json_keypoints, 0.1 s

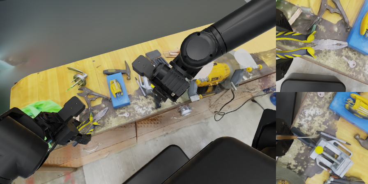R 326 -181 106, 13 -13 -98, 22 -96 16, 8. L 408 155 54, 9 -19 -98, -99 -16 -6, 59. Camera 167 49 701, 36 -25 -90, -57 -82 0
{"right": {"points": [310.6, -165.9, 223.7, 323.1, -167.8, 103.5, 329.3, -195.0, 107.9]}, "left": {"points": [397.1, 178.0, 171.7, 369.4, 149.0, 51.9, 447.1, 161.5, 56.9]}}

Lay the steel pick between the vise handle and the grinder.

{"right": {"points": [293.0, -196.6, 207.6, 308.4, -209.0, 88.8, 306.5, -228.6, 92.3]}, "left": {"points": [416.3, 165.5, 161.9, 389.7, 154.5, 41.8, 447.8, 149.9, 43.5]}}
